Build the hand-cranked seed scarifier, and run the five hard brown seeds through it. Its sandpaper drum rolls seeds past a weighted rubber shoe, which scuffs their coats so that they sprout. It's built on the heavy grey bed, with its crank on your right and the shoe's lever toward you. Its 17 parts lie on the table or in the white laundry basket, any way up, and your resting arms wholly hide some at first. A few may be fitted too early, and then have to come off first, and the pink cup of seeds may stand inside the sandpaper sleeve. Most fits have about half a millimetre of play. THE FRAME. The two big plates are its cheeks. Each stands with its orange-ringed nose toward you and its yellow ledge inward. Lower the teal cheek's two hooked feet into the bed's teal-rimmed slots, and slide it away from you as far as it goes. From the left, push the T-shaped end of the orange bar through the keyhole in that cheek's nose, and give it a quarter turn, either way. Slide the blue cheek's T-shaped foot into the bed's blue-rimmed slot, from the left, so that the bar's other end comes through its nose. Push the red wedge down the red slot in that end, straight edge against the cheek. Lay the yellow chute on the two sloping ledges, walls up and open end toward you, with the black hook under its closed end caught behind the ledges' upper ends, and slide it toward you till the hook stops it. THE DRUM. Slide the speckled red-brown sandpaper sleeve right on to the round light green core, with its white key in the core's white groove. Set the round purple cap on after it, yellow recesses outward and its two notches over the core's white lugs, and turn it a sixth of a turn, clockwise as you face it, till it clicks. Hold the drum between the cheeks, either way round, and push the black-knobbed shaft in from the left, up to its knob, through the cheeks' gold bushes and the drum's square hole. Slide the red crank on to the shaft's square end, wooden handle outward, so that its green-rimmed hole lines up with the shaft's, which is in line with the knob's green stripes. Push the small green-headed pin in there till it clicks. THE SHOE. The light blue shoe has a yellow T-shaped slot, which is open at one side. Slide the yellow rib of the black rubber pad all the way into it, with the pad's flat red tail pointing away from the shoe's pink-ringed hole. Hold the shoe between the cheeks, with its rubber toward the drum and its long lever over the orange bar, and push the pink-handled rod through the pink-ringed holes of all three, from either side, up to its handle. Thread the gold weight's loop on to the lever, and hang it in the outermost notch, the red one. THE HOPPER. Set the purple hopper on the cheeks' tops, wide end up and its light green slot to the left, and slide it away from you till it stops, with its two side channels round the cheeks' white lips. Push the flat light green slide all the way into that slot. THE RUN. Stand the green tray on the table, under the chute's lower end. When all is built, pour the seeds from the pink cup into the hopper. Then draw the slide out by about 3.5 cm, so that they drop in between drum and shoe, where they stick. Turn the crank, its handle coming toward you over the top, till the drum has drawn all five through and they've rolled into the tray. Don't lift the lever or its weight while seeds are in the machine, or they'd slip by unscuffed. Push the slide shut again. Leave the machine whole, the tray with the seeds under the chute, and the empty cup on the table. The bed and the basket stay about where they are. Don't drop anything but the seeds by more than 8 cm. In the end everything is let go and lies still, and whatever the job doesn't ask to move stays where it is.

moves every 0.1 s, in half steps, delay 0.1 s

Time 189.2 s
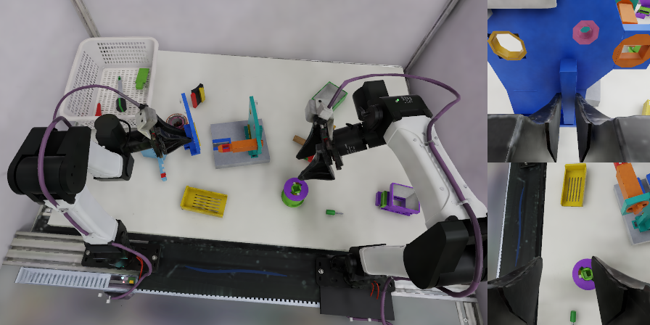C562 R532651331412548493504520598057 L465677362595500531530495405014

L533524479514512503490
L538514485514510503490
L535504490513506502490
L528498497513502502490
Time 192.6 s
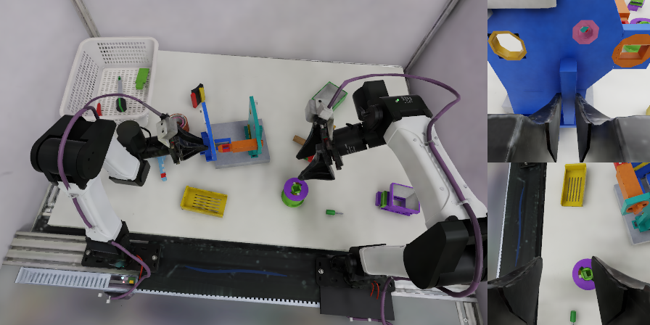C562 R532651331412548493504520598057 L476681360597499524524502403014

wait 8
L500502503
L499500504500502500490
L499500507
L498502510
L501502507
L507502504
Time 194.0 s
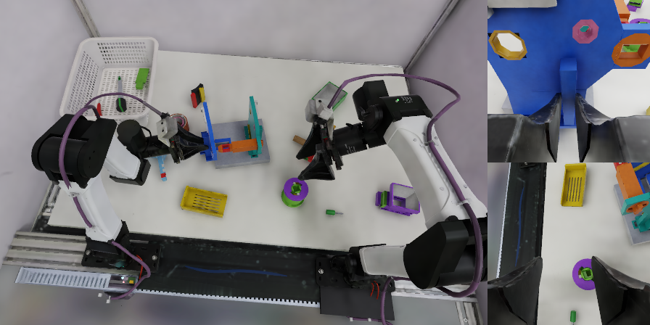C562 R532651331412548493504520598057 L477681361597499523523502403014

L507502499500504500490
L504502499
L504502499497506500490
L504502499497508500490
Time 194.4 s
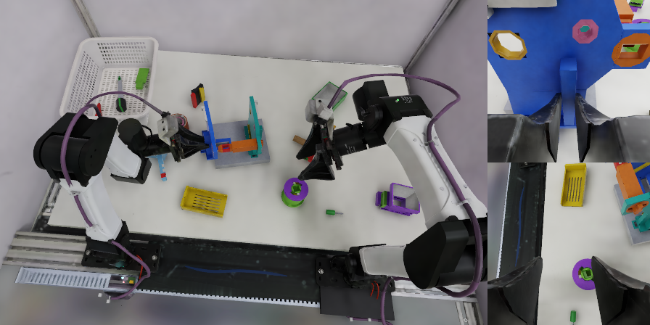C562 R532651331412548493504520598057 L477681361597499523523502403014

L504502499497510500490
L504502499497510500490
L504502499497508500490
hold
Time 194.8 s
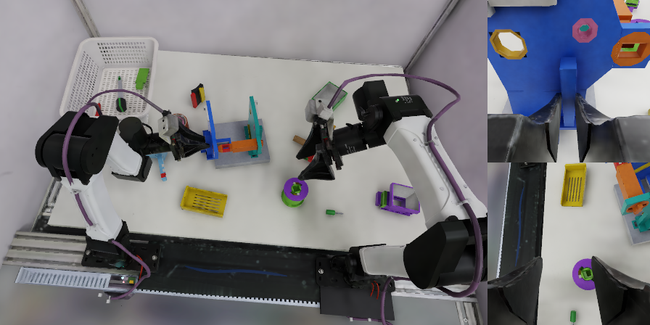C562 R532651331412548493504520598057 L477681362598498519519501402014

hold
hold
hold
hold
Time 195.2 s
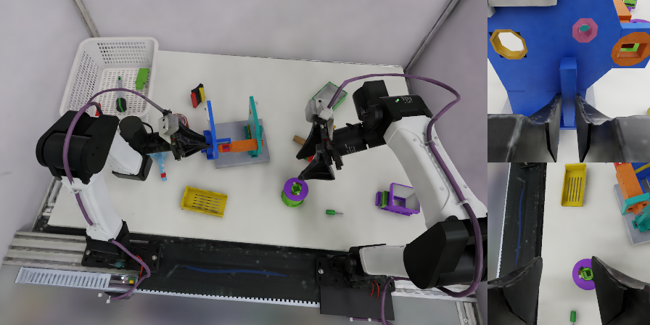C562 R532651331412548493504520598057 L478681362598498518518501402014

hold
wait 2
L504500499500502497490
L507500499501502496490
L510500499500504494490
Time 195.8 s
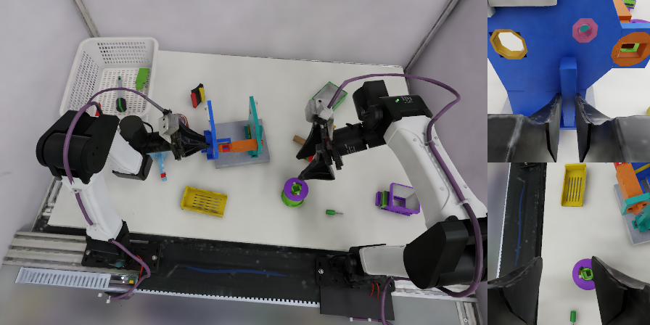C562 R532651331412548493504520598057 L478681362598498517517501402014

L511498500500504494490
L511498500500504494490
L511498500500502494490
L513498502
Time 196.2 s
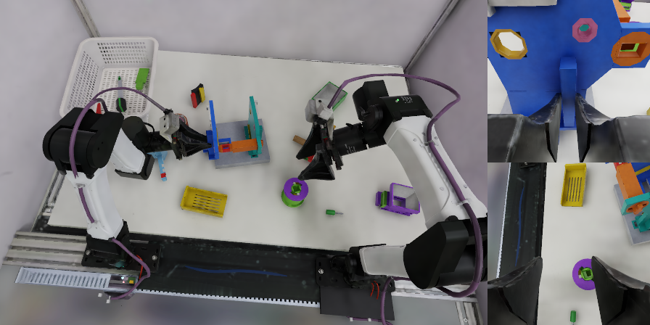C562 R532651331412548493504520598057 L479681362599496515515500401014

L516498502
L514498500
L513498502
L513498502
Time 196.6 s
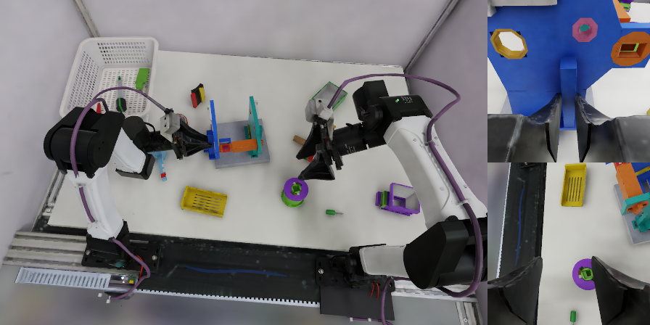C562 R532651331412548493504520598057 L479681362599496515515500401014

L513498502
L513498502
L513498502
L513498502
L513498502
L513498502
L513498502
L513498502
L513498502
L513498502
L506500500497500500490
L500504500494500503490
L500506500491500503490
L499508499490500504490
L500510497489500503490
L500512497486500503490
L500516497483498503490
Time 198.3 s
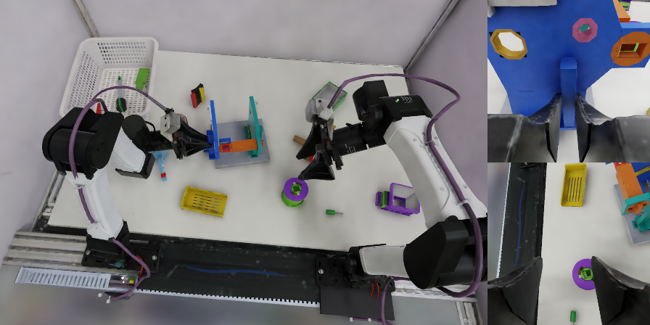C562 R532651331412548493504520598057 L479681362599497514514500401014

L499518496480498503490
L499522496479498501490
L499524496476498501490
L499526496473498501490
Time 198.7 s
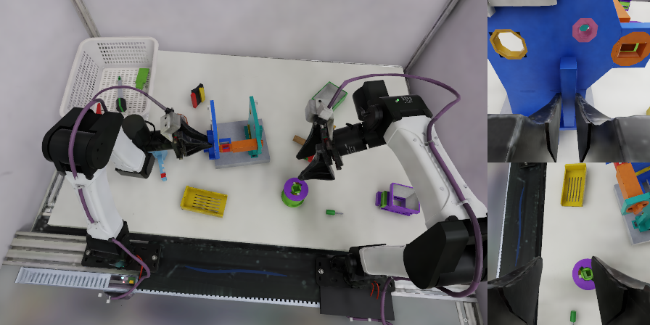C562 R532651331412548493504520598057 L479681362599497514514500401014

L499528496472498503490
L497532494469498503490
L497534494466498503490
L497538494465496501490
L497540491463496502490
L497542491460496502490
L497544491458496502490
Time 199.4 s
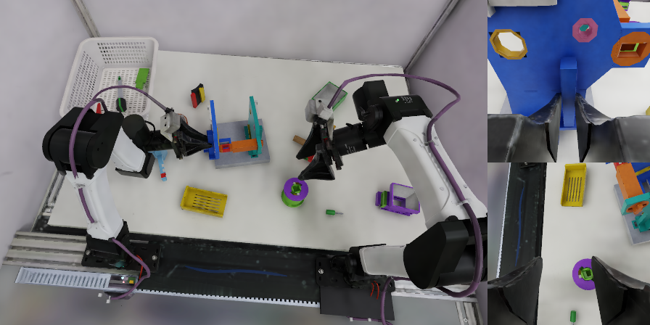C562 R532651331412548493504520598057 L479681362599497514514500401014

L497544491459496504490
L500544492459498504490
L500540492462498504490
L500538492465498504490
L501538493465498504490
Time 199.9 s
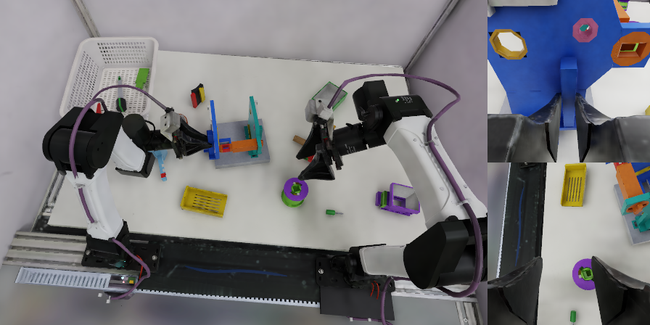C562 R532651331412548493504520598057 L479681362599497513513500401014

L501538493465498504490
L502542490462498504490
L502544490460498502490
L502546490458498502490
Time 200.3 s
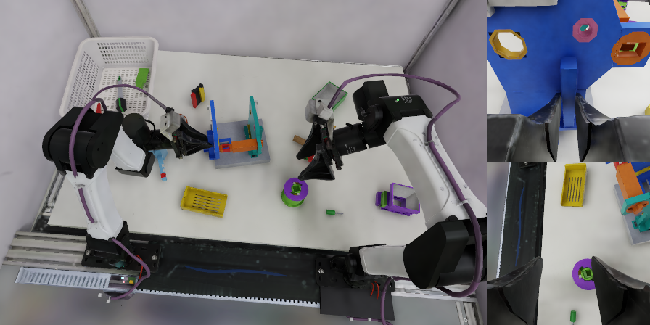C562 R532651331412548493504520598057 L479681362599497512512500401014

L502548490456498504490
L500552489453498504490
L500554489450496504490
L500556489448496504490
